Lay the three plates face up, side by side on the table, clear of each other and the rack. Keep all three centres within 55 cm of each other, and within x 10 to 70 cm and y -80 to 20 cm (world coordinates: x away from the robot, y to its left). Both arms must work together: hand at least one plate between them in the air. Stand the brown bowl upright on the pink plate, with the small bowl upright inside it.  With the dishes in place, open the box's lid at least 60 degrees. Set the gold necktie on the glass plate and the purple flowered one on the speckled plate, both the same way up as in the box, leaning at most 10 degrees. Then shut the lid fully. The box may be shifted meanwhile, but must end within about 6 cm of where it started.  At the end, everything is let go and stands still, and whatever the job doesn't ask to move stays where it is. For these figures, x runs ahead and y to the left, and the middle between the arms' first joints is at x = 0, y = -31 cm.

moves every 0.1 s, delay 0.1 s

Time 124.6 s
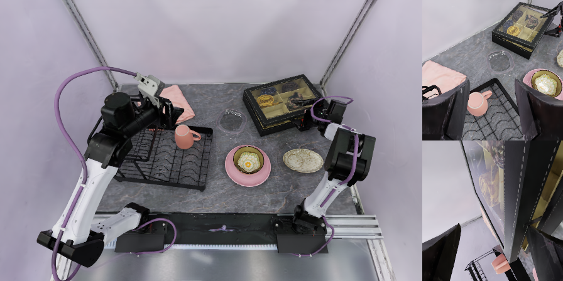C561 R589713411464549580512587452086 L470648361561516578579498439056

R497426525521500496500
R497426525521500496500
R497427525521500495500
R498430523521500495500
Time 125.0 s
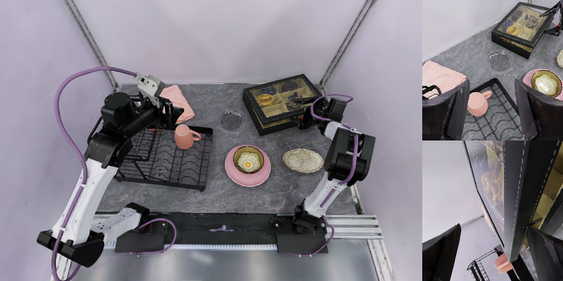C561 R589711412463548579511587452086 L470648361561516578579498439056

R497424525522500495500
R497425525522500495500
R497425524522500495500
R498429522522500495500
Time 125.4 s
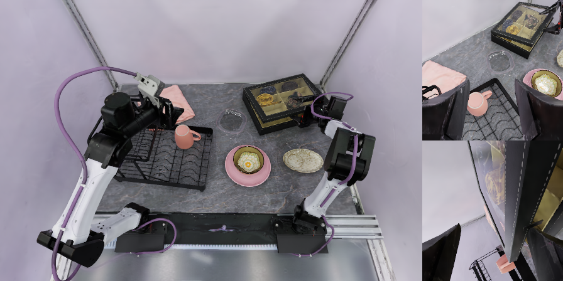C561 R588709413463548580511587453086 L470648361561516578579498439056

R496423525522500495500
R497423525522501495500
R497424524522501495500
R498428522522501495500
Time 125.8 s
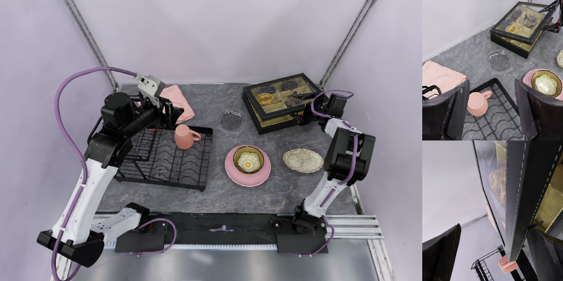C561 R588707414463547580510588453086 L470648361561516578579498439056

R497423524522501495500
R497423524523501495500
R497424523523501495500
R498429520522501494500
